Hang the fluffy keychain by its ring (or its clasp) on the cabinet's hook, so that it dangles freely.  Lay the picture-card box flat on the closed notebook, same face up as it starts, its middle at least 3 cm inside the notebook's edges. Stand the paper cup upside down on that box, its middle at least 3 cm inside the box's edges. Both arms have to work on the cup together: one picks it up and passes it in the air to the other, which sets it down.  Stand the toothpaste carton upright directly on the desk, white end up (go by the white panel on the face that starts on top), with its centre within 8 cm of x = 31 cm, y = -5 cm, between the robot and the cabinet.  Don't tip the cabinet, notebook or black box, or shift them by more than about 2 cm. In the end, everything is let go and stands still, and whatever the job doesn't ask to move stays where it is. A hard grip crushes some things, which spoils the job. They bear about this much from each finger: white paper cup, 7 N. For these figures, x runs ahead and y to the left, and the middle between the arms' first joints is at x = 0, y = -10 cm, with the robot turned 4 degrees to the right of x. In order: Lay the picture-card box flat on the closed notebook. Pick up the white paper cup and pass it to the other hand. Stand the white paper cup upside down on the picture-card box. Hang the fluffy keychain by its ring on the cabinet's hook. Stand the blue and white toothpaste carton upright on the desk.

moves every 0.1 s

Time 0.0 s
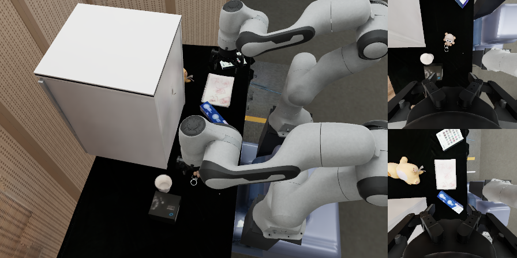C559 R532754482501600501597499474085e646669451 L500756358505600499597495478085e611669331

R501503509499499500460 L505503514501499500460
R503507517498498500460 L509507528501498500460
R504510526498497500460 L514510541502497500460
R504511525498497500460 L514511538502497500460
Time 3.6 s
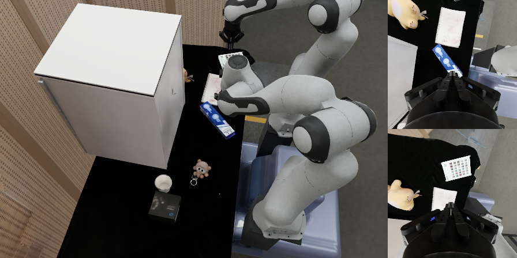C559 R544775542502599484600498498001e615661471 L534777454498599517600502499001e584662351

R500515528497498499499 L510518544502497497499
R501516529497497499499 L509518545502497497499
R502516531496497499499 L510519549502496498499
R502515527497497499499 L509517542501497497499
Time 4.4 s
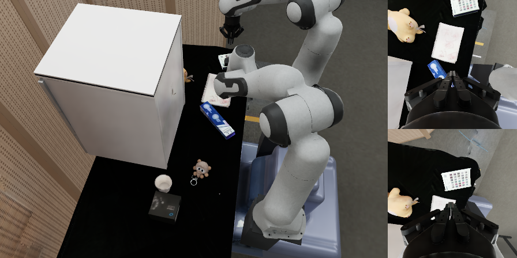C559 R545781556502598481600499503001e600663478 L541782476496598521600503504001e566665364

R504514526496497498499 L515519545502497496499
R503515527495497498499 L513519546502497497499
R503515529495497499499 L513520550502496498499
R503513525496497499499 L511519543502497498499
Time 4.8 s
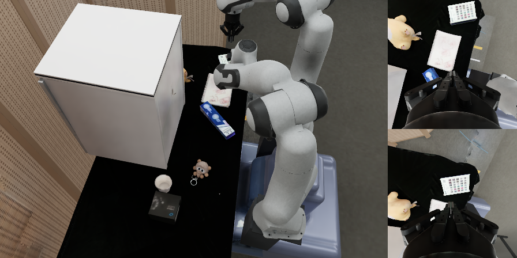C559 R547784563502598479600499506001e593665482 L545785487497597523600502507001e559669371

R504514527496497499499 L512520545502497498499
R504515527495497499499 L512520546502497498499
R504515529495497499499 L513520551502496499499
R503514525496497499499 L511519543502497499499
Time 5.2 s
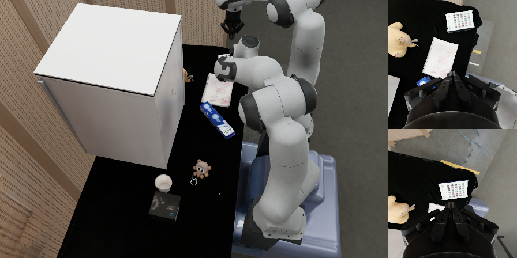C559 R549786570503597477600499509001e587669486 L549788499497597525600501509001e556674379

R502515526496497499499 L511520544501497499499
R501516526495497499499 L511521545501496499499
R500517527495496499499 L511521549501496500499
R500516524495497499499 L509519542501497500499
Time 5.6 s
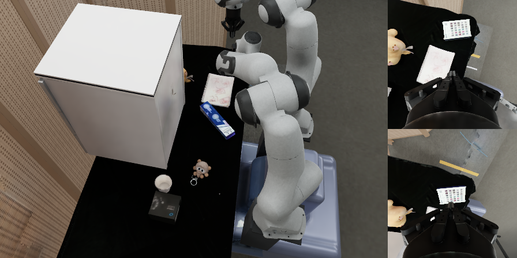C559 R550789577505597475599498512001e581673492 L553790510497596528599500511001e554680388

R499519523495497500499 L510520543500497500499
R499522523495496500499 L509520545500496501499
R499524524495496500499 L510521549501495501499
R499522520495497500499 L508519542501496501499
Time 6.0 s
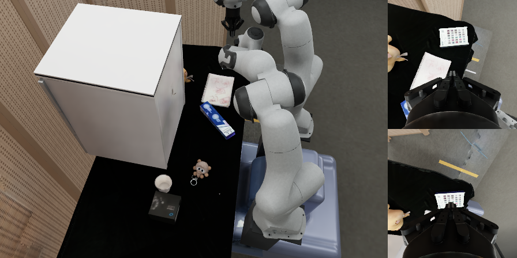C559 R551793583506596473599498515001e577678497 L557793522496595530599499514001e555687396

R497525515495497500499 L508523543501496501499
R495529510495497501499 L506526544501496501499
R493531507495496501499 L504527547501496501499
R494528505495497501499 L503525541501496501499
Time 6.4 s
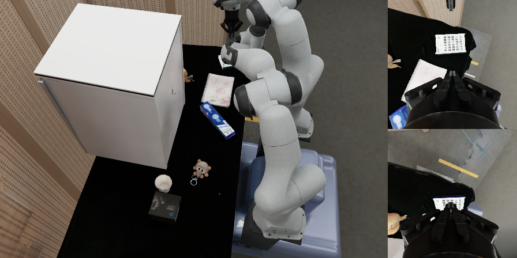C559 R550800586507595471598498518001e573683502 L560797532496595531599499516001e556695404

R494526504496497501499 L499529535500496502499
R495523503496498501499 L494530527500496502499
R495520501497498501499 L492529522500496502499
R495518501497499502499 L491526519501496502499
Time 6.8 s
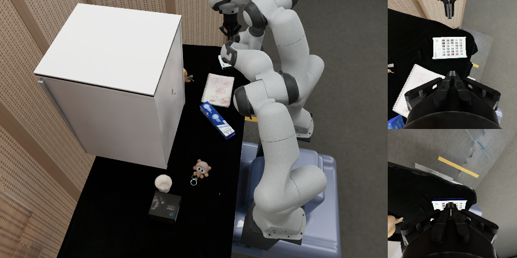C559 R550806586509595469598498520001e571686505 L560804539495595532598499518001e557703409

R495516501498499502499 L492523516501497502499
R495514502498499502499 L494519514501497502499
R495513503 L496517513501498502499
R495513504 L496516513501498502499
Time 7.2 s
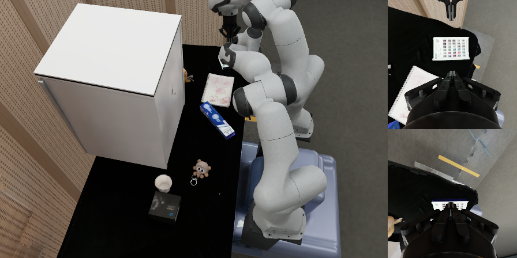C559 R549808585509594467598498521001e570687505 L558807541495595532598499520001e557707411

R496514504 L496516513501498502499
R496514504 L496517513501498501499
R496513504 L497515511
R496511504 L497513509
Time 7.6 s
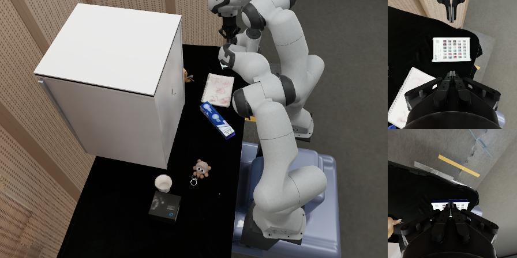C559 R549809585509594467598498521001e570688506 L558810542495595532598499520001e557710412

R497509504 L498511508
R497508504 L499509507
R498507504 L499507506
R499505503 L500505504
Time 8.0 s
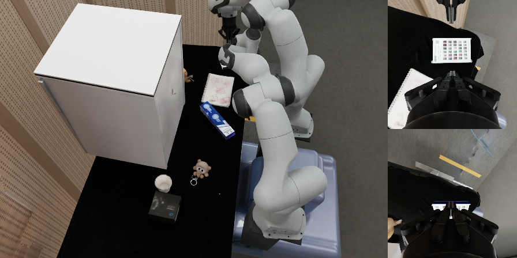C559 R548811585508594467598499521001e569689507 L557812544494594533598499521001e558712414

R499503502 L500503502
hold
L499499499
R499498499 L499498498
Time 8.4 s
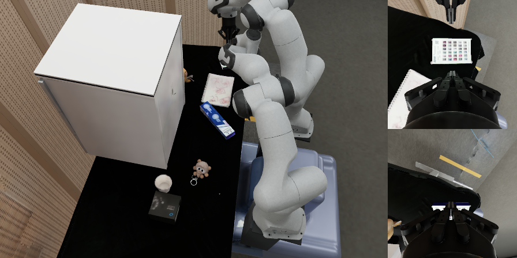C559 R548812586508594467598500521001e569690508 L557812545493594533598500521001e558714414

R500498498 L499498498
R500498498 L500499498
R501498498 L500499498
R501498498 L500499498
R501498498 L500499498
R501498498 L500499498
R501510496 L498510502
R501519494 L497519506
R501521494 L497521507
R502525493 L499525510
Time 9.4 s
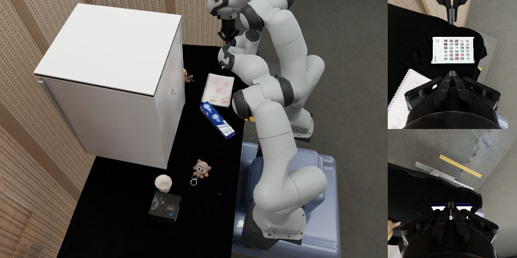C559 R548815585507594467598500521001e568691508 L556815544493594532598500522001e558716415

R503526494 L500525512
R503522495 L500520513
R504519495 L500517513
R504516494 L499514512
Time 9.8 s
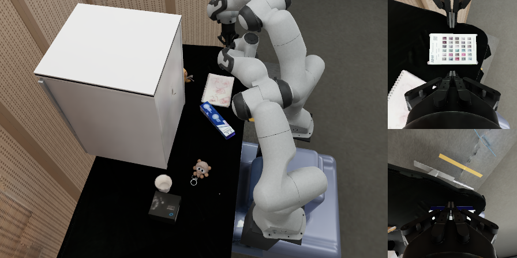C559 R548820583508594466598499521001e567692509 L556821546493595532597500523001e558721417

R503511495 L499510510
R503508494 L499507511
R503506493 L499505512
R503505493 L499504511
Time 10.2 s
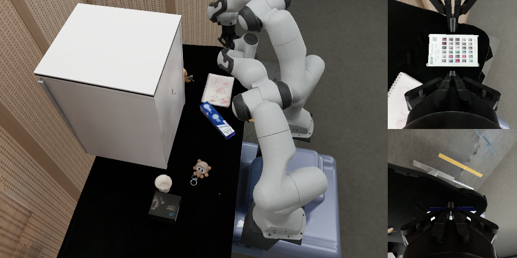C559 R549822582508594466598499521001e567693509 L556822548493594532597500523001e559724417

R503504491 L499503512
R503502489 L499504512
R502501488 L499504512
R501500490 L500504510
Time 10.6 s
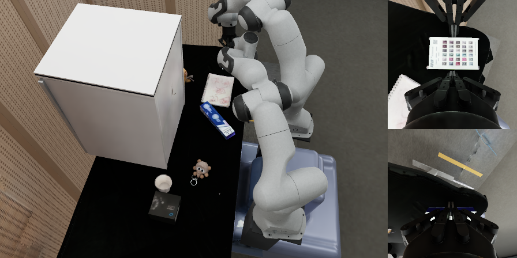C559 R549823581508594466598499521001e567692508 L555822550492594532597500524001e560726418

R501499490 L500505508
R501499490 L501505506
R501499490 L501504505
R501499490 L501504505
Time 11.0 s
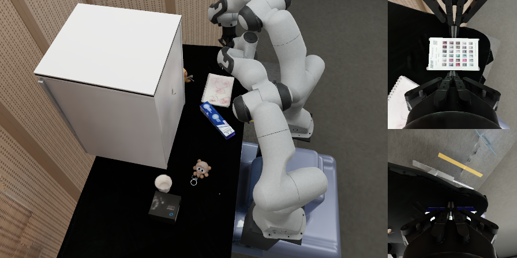C559 R549823581508594467598499521001e567692508 L555822550492594532597500524001e560727418

R501499490 L501503505
R501499490 L502503504
R500499492 L502503503
R500499492 L502503503
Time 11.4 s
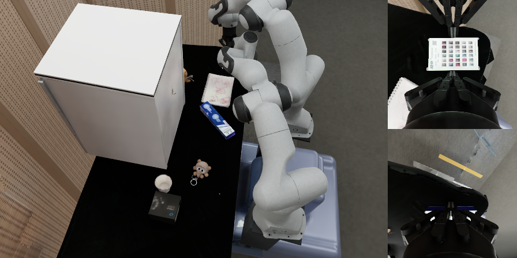C559 R550823580507595468598499521001e568691507 L555823551492594532598501522001e560728419

R500499493 L502502503
R500499493 L502502503
R500499493 L502502503
R500499493 L502502503
R500499493 L502502503
R500499493 L502502503
R500499493 L502502503
R500499493 L502502503
R500494493 L502494503
R500489493 L502485503
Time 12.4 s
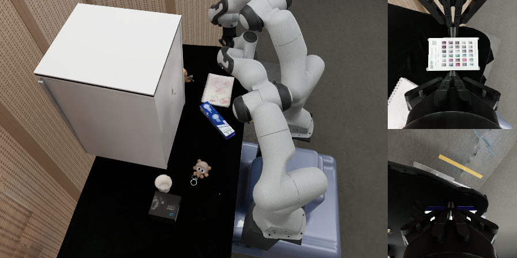C559 R550823580507595469598500521001e568690507 L555823551492595531598501522001e560728419

R500480493 L502474503
R501471494497499499499 L503463503
R501468491497499499499 L502458500
R501469487497499498499 L501457496
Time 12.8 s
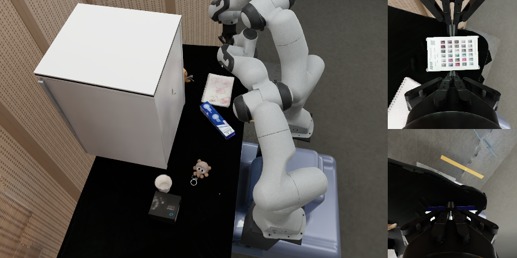C559 R548817581505595469598502521001e569688505 L554818551492595531598501522001e560726418

R499475479497499497499 L498462488
R497481470496499496499 L495468479
R494488460496500495499 L490475468
R492493453496501495499 L487479461503501498499
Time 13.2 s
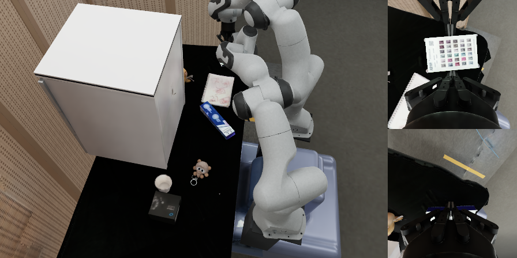C559 R544812576503595469597504522001e571683501 L552813546491595529598502522001e558718416

R491495449497501495499 L485481457504501498499
R491497447497501495499 L485482455505500498499
R491497446498501495499 L485481454505500499499
R491497446498501495499 L485480454505500499499
